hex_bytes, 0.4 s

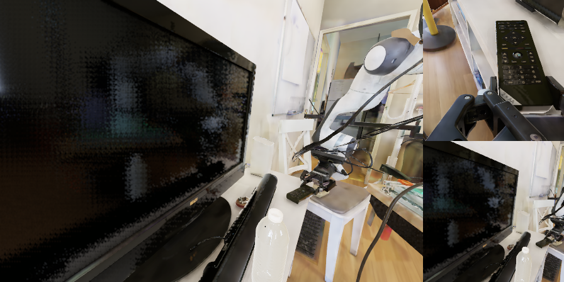R 462 383 651, -74 47 -47, -54 1 84, 59. Camera 403, 1 24 97, 100 -3 0

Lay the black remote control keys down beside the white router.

800800800800800800D2C
